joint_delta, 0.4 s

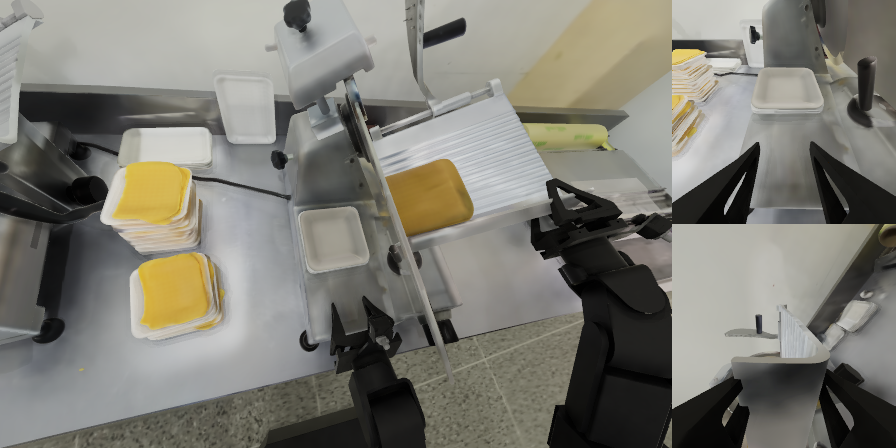R joints -34 11 -4 -95 -65 -34 25, 620 -304 311, 100 0 -3, -2 -47 -88, 63. L joints 31 -5 -60 88 11 61 -42, 528 16 131, 93 4 -37, 4 -100 0, 57. Camera 470 137 580, 44 -25 -86, -20 -96 18

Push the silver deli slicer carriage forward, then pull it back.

R567504487370510444528492 L500500500500500500500501
